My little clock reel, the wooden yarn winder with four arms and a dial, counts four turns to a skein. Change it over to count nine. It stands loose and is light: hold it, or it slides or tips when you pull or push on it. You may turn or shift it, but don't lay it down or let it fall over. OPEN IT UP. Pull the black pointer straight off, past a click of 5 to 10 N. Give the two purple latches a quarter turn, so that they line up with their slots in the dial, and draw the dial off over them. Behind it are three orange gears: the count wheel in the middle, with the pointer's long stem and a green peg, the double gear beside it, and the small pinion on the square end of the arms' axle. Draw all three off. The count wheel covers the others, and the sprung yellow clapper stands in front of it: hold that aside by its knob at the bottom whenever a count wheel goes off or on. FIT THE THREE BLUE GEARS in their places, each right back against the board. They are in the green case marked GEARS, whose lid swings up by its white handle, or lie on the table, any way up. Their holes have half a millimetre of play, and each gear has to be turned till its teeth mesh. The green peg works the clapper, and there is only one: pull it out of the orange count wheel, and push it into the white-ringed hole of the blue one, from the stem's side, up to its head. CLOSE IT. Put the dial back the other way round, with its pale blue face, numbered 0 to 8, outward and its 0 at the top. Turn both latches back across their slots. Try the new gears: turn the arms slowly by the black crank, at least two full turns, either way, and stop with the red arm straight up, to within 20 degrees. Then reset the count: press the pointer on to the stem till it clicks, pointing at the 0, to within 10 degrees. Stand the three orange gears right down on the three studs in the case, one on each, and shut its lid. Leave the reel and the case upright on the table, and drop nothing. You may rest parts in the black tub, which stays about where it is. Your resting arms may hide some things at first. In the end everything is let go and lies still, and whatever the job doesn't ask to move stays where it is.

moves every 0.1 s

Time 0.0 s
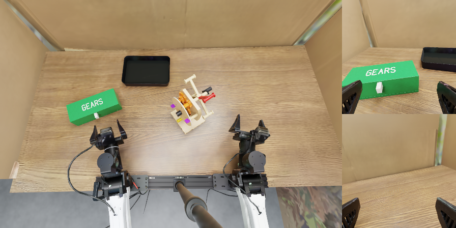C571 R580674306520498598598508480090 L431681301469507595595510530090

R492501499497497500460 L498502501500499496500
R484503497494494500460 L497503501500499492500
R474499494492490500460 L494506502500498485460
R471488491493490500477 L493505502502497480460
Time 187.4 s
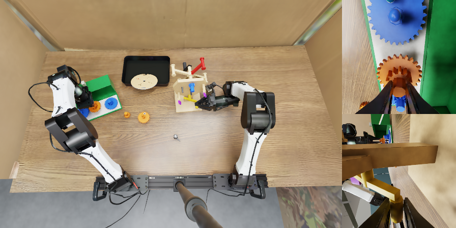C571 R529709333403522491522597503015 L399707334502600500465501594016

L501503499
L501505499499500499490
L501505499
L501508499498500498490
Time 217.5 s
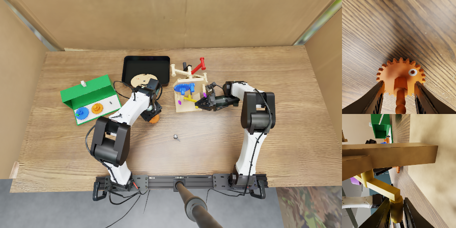C571 R529709333403522491522597503015 L476717321501600498576501565037

L501500500500500500492
L500500500500500500492
L500500500500500500484
L500500500500500500484
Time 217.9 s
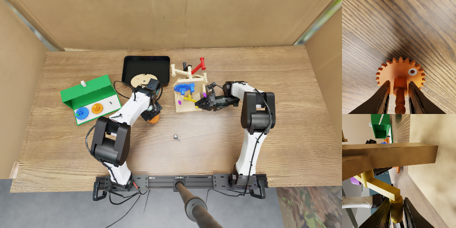C571 R529709333403522491522597503015 L476717321501600498576501565020

L500500500500500500485
L500500500500500500489
L500500500500500500490
L500500500500500500493
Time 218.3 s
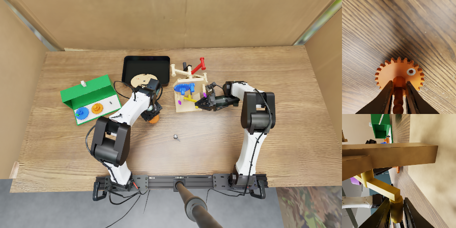C571 R529709333403522491522597503015 L476717321501600498576501565016

hold
hold
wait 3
L502491505503500499490
L504482511505500498490
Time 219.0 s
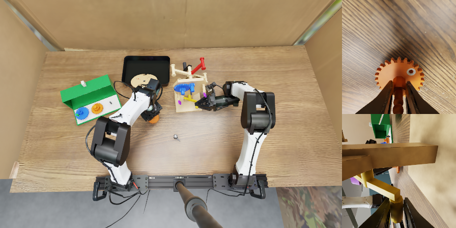C571 R529709333403522491522597503015 L476717321501600498576501565016

L499473512505496498490
L495464515506493498490
L482460514504486499490
L471458512503481499490
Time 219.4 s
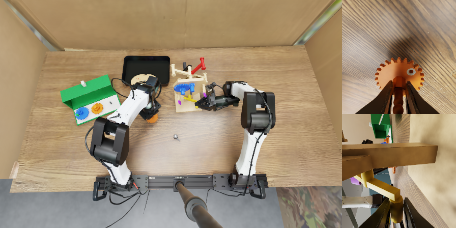C571 R529709333403522491522597503015 L473712320500600494571504570016

L475464513505484499490
L474466518508482499490
L470467521508480499490
L462466523508475499490
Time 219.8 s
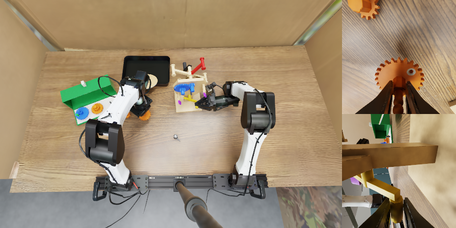C571 R529709333403522491522597503015 L466708322500600493559506581016

L459467525508474499490
L459470523508474500490
L459473523507474500490
L458478521505473500490
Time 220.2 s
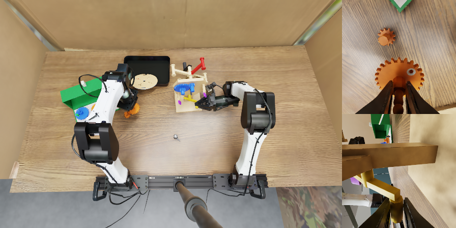C571 R529709333403522491522597503015 L451700329502600498532501595016

L458482521504473500490
L457487519503473500490
L458488519503473500490
L457489519503473500490
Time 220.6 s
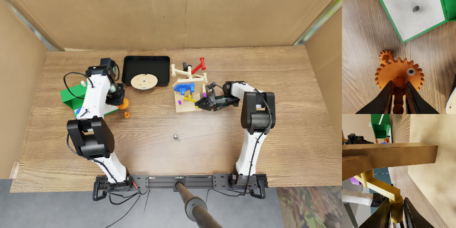C571 R529709333403522491522597503015 L439698333502600499508501600016

L457490518503473500490
L459494517502474500490
L463496515502476500490
L472496512502481501490
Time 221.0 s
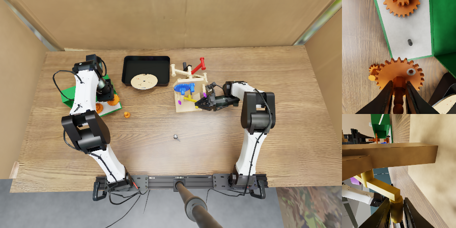C571 R529709333403522491522597503015 L426699339502600499479501598016

L477498510502484501490
L481499509502487501490
L481500508501488500490
L483499507502490500490
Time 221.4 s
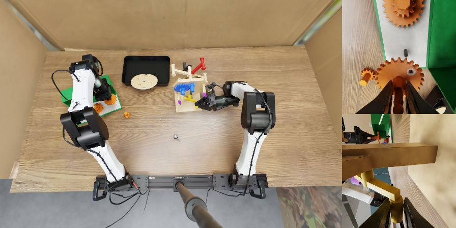C571 R529709333403522491522597503015 L422701340502600498468503595016

L487499505502493501490
L490499504503496501490
L492501504502497501490
L493504502
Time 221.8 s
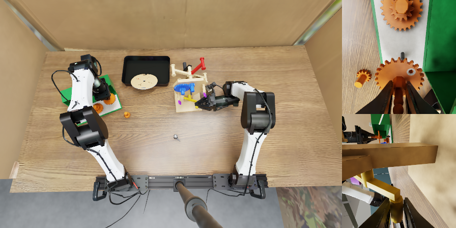C571 R529709333403522491522597503015 L420702341502600499464501593016

L493507500
L494507499
L494505497
L494503497
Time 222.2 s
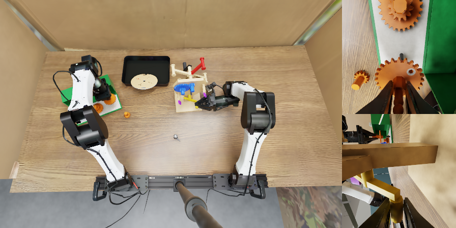C571 R529709333403522491522597503015 L420704342502600499464501593016

L494501498
L494501498
L493500499
L494500499
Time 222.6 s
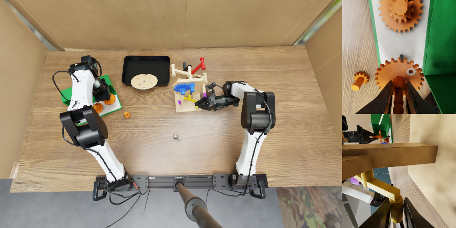C571 R529709333403522491522597503015 L420704341502600499463501593016

L496500499
L498500500
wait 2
L498503500
L497505501
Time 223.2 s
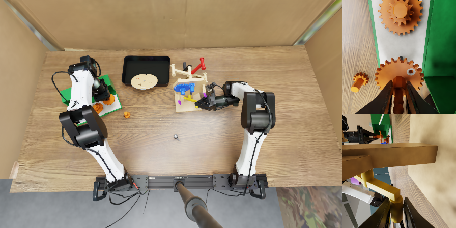C571 R529709333403522491522597503015 L419704342502600500463501593016

L496508501500499500490
L497507499
L499508498
L500508499
